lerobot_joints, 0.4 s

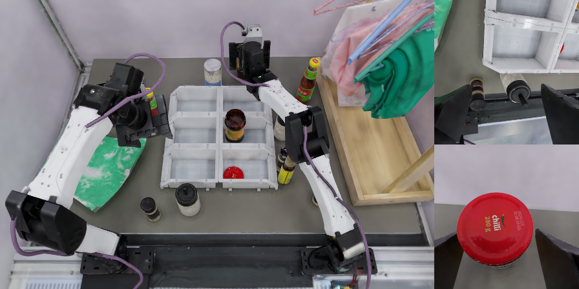R joints 22 157 136 5 19 3, 698 -80 99, 96 5 -28, 5 -100 2, 86. L joints -17 82 85 -69 4 -27, 277 194 226, 36 -18 -92, 13 -96 24, 86. Camera -166 7 969, 49 2 -87, 0 -100 -2
{"right_j1.pos": 22.2, "right_j2.pos": 156.7, "right_j3.pos": 136.1, "right_j4.pos": 4.7, "right_j5.pos": 18.7, "right_j6.pos": 3.4, "right_grip.pos": 99, "left_j1.pos": -17.2, "left_j2.pos": 81.8, "left_j3.pos": 84.6, "left_j4.pos": -68.9, "left_j5.pos": 3.6, "left_j6.pos": -27.3, "left_grip.pos": 99}

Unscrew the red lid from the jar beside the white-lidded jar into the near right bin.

{"right_j1.pos": 22.0, "right_j2.pos": 156.7, "right_j3.pos": 136.3, "right_j4.pos": 5.3, "right_j5.pos": 18.2, "right_j6.pos": 3.3, "right_grip.pos": 100, "left_j1.pos": -17.2, "left_j2.pos": 81.8, "left_j3.pos": 84.6, "left_j4.pos": -68.9, "left_j5.pos": 3.6, "left_j6.pos": -27.3, "left_grip.pos": 100}
